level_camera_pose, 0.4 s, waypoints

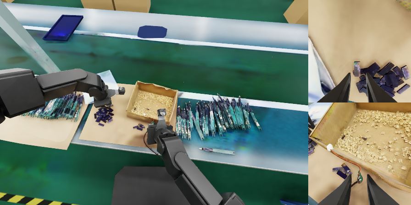R -5 573 205, -36 67 65, 93 28 23, 25. L -227 597 323, 3 100 1, 25 0 -97, 25. Base. Camera 620, 0 87 49, 100 0 0
R499643301464567565593528523025 L443649331503600501525500403025 B500500500

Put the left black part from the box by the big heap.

R503635295463567565593529523027 L449626331483599498510500401026
